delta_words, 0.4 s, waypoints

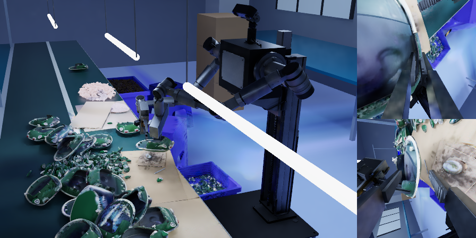R -159 754 1842, 18 32 -93, -7 95 31, 43. L -90 748 1793, -1 87 50, 28 -48 83, 7. Camera 874, 0 34 94, 100 0 0

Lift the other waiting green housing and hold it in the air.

R right 8 down 17 near 43 tipnear 2 cw 1 close 1 L close 7
